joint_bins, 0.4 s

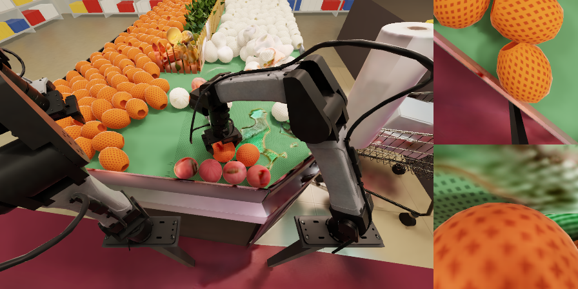R joints 49 128 104 -70 0 30, 266 38 4, -5 -7 -100, 33 -94 5, 80. L joints 45 81 86 -78 5 15, 211 470 193, 25 14 -96, 50 -87 1, 94. Camera -121 36 511, 63 4 -78, 1 -100 -4

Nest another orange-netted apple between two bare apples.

128 128 127 129 127 127 255 128 128 128 128 128 128 255
